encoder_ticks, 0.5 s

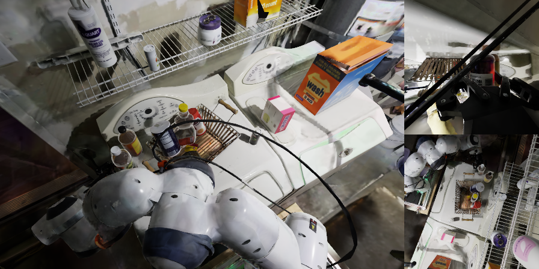R joints 34 47 20 -88 -74 79 141, 569 291 67, 46 -83 -32, 88 48 1, 65. Camera 123 195 825, 47 -27 -84, -50 -87 0
2436,2579,2275,1048,1204,2946,3658,65

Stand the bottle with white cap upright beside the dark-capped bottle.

2437,2580,2275,1049,1210,2939,3651,25
